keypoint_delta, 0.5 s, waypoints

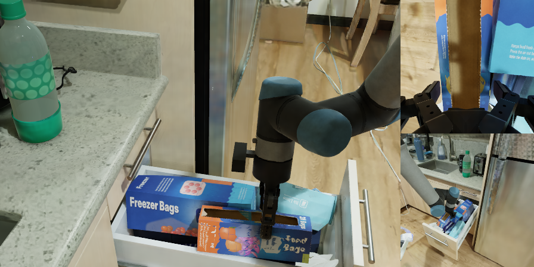R 135 710 637, -5 96 -28, 13 28 95, 78. Camera 511, 0 60 80, 100 0 0

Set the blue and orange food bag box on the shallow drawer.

R500504497509519566491480432
